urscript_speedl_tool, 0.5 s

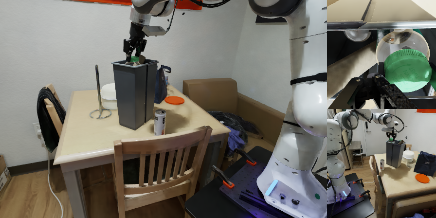R -144 150 886, -23 96 13, -51 0 -86, 60. Camera 525, 2 42 91, 100 -5 0

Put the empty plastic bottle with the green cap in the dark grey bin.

speedl(in_tool([0.001, 0.000, 0.000, 0.00, 0.00, 0.00]), a=5)
rq_move(197)
